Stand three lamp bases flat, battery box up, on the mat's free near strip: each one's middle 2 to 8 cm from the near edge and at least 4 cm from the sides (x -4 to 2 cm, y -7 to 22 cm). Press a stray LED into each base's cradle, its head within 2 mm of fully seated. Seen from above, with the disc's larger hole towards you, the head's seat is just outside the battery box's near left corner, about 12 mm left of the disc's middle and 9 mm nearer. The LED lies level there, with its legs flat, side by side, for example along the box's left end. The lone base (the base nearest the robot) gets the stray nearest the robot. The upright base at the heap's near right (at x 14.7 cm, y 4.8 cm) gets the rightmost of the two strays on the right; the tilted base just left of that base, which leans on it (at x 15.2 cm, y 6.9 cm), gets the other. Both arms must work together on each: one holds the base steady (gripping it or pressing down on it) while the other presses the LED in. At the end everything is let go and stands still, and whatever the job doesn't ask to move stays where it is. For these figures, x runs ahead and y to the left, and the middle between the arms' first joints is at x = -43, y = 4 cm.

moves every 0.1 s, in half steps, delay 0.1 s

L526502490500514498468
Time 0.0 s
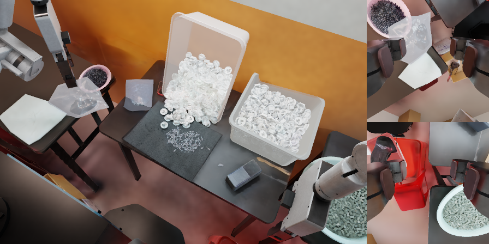C557 R574703291500600502550499586101e613600219 L392677417495600493532495405102e358633406

L553506479500530498468
L572508472500544498500e515476505
L585510466500552498500e519470505
L583512468502554498500
L585514466503556496500
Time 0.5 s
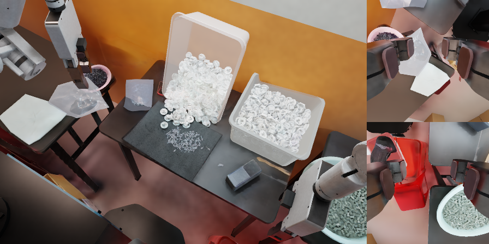C557 R574703291500600502550499586101e613600219 L412678411497600497491497400070e364630406

L585516466503558496500
L583518468503560496500
L581522470503560496500
L579524469503560496500
L576526471500564500500
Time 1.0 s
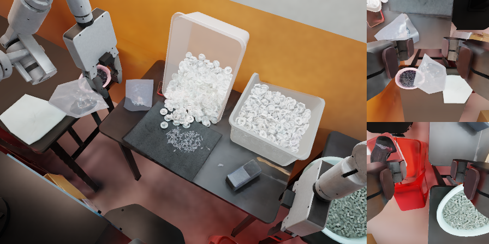C557 R574703291500600502550499586101e613600219 L435682403501600502438502421070e378629402

L574530473500566502500
L570532474500566502500e554508473
L565534475498568502500e554512471
L564536473498570502500
L561538476500572502500
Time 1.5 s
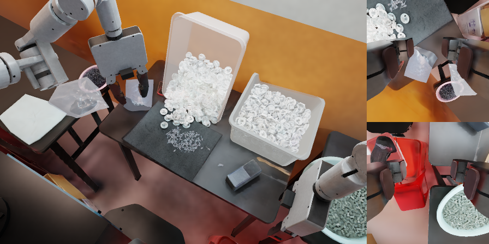C557 R574703291500600502550499586101e613600219 L455689397502600501403502477070e390629397

L556540482500574502500
L550540482500576502500e537508476
L544542483500578502500e535516474
L544546479498580502500
L535546486500580502500
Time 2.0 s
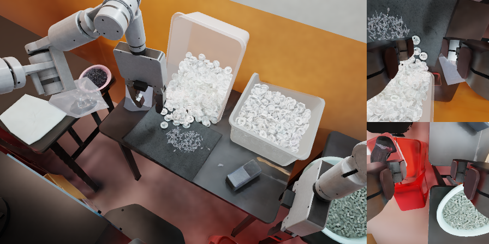C557 R574703291500600502550499586101e613600219 L470699393502600500414502551070e398629392

L528546491500582502500
L524544492500570502500e520524477
L518544493500554502500e521534475
L512548488498528502500
L505546493
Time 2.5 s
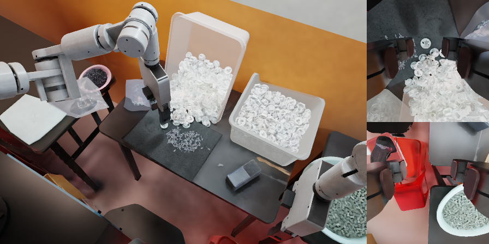C557 R574703291500600502550499586101e613600219 L477709392502600500454501589070e402632388

L499528494
L496512497e503514492
L496506497e505510493
L497508495
L496506497
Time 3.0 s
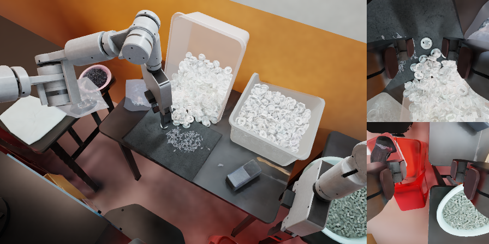C557 R574703291500600502550499586101e613600219 L478712392501600500454500589070e402635387

L496506497
L498504498
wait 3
L504510501500500500460
L506518501500500500460
L506524501500500500478
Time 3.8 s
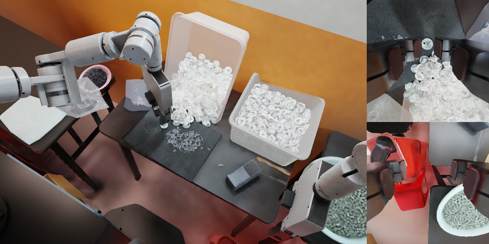C557 R574703291500600502550499586101e613600219 L478715391501600500454501589029e403636386

L508528499500500500483
L506526499e509520485
L506522499e509520483
L505524497
L500526498
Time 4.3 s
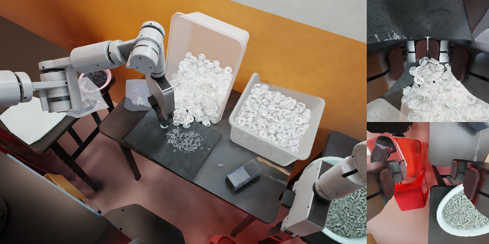C557 R574703291500600502550499586101e613600219 L480721391501600500455500589011e403640384

L498524500
L500520500
L500514500500500500505
L498510500
L498506500
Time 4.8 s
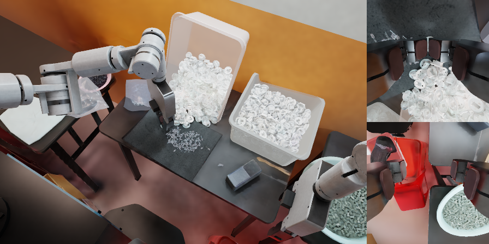C557 R574703291500600502550499586101e613600219 L480726391501600500455501589012e403642383

hold
hold
hold
L500504502
L499508506
L499508504
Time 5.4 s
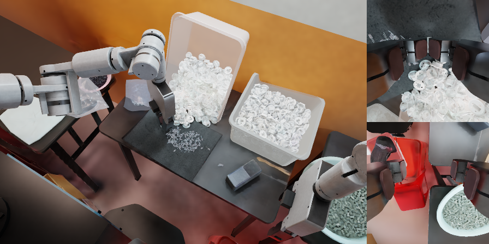C557 R574703291500600502550499586101e613600219 L480727391501600500455501589012e402643383

L500506502
hold
L500502500
L498502498500482500500
L497500495500464500500
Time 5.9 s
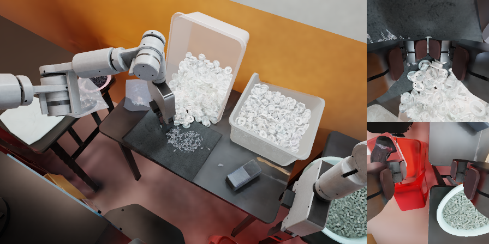C557 R574703291500600502550499586101e613600219 L480728392502600500449501586012e402644383

L495500495500452500500
L495502495500446500500
L495502491498440500500
L495500491498434500500
L496502489500430500500
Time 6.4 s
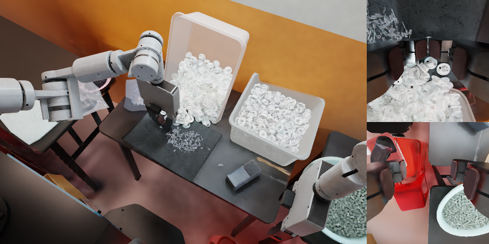C557 R574703291500600502550499586101e613600219 L478728392502600501411501545012e403648380

L494502489500426500500
L494502489498424500500e496508497
L494502487498422500500e495504503
L500500500500500500500
L500500500500500500500
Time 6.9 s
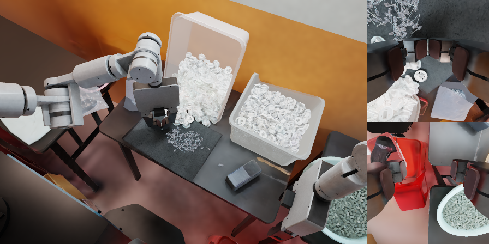C557 R574703291500600502550499586101e613600219 L478728389501600500400501501012e403652377

L501498496500470500500
L501500494498494500500
hold
hold
L498500500500494500500
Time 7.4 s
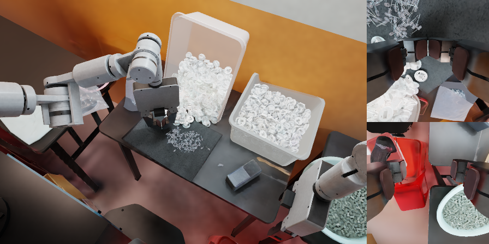C557 R574703291500600502550499586101e613600219 L477728389501600501401501487012e403652378

L498502498500490500500
L497502495500458500500
L493500493500424500500e496510497
L494502487498420500500e494508501
L493500493500422500500
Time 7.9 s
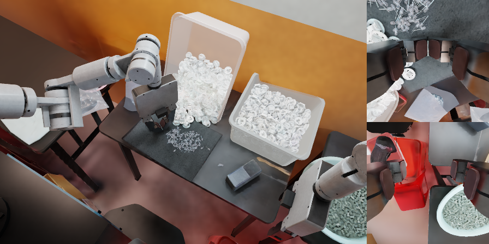C557 R574703291500600502550499586101e613600219 L476728387502600501419502441012e403654376

L493500493500422500500
L494502489498424500500e497508495
L496502489498430500500e493502507
L492500497500434500500
L495500493500438500500
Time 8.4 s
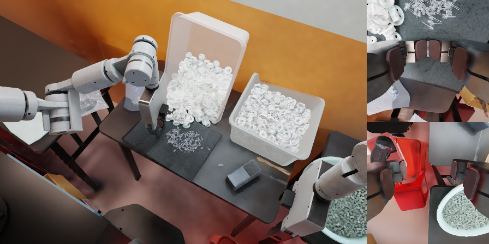C557 R574703291500600502550499586101e613600219 L474728386501600502479502402012e403656374

L495502491500444500500e495502503
L497500491500452500500e489494516
L494500501500458500500
L498496500500478500500
L500494498
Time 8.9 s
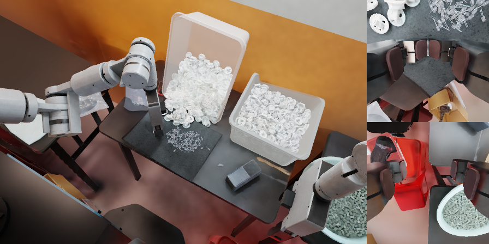C557 R574703291500600502550499586101e613600219 L473728385501600502521501402012e402657374

L500488500e491476529
L500482500e490470535
L497470508499508494500
L502462502496516487500
L502466502494536475540
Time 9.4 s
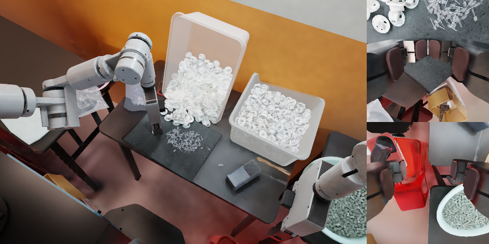C557 R574703291500600502550499586101e613600219 L473722384505600499514499401012e396656380

L502472502493554462540e393530554
L495480503491556460516e379532552
L493480507491558460500
L495486505489558459500
L497490506489556459500
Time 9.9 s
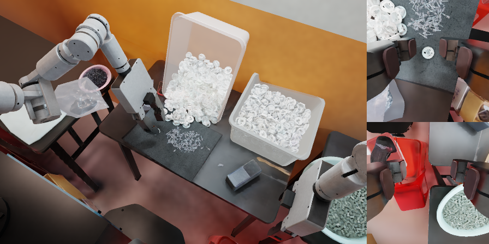C557 R574703291500600502550499586101e613600219 L475715383537590478454497411056e371664387

L497496506484538452500
L499500504475520449500
L495508503463500445500
L497512504456486441500
L493522503458484450500
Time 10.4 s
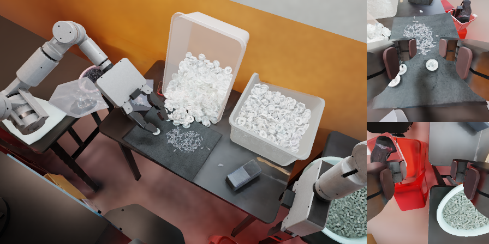C557 R574703291500600502550499586101e613600219 L476714383571551452441507420056e350677380

L496520501463486457500
L498522500478492474500
L500526500490496490500
L502510502
hold
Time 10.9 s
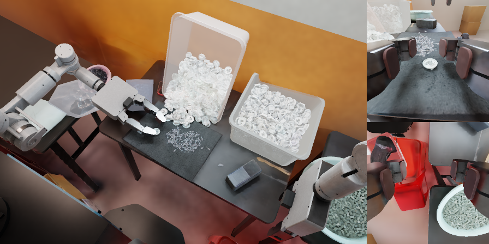C557 R574703291500600502550499586101e613600219 L474720383582526450447503415056e344686369

hold
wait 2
L498508500
L494518497
L497524495
L499530496
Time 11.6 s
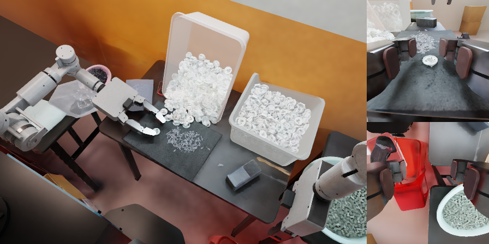C557 R574703291500600502550499586101e613600219 L474722383582526450447504415056e345686368

L500522498
L500512498
L500506498
hold
hold
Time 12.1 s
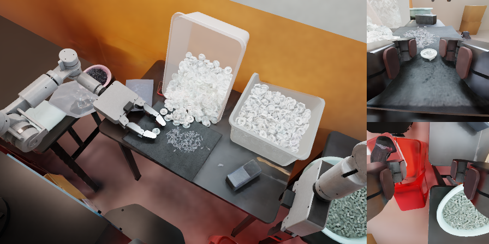C557 R574703291500600502550499586101e613600219 L474726382582526450447504415056e345686368

hold
L496500501500500500491
L491500505500500500491
L493502503500500500495
L498500500500500500495
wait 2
